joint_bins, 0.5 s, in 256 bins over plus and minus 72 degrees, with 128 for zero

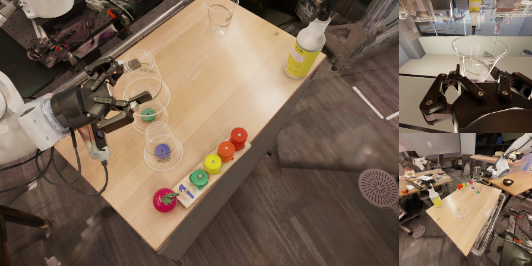R joints -33 41 -4 -106 93 72 -143, 614 -102 206, 48 84 25, -87 48 6, 72. Camera 897 -267 601, -30 34 -89, 74 67 1

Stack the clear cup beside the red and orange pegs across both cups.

128 131 128 130 128 128 127 211
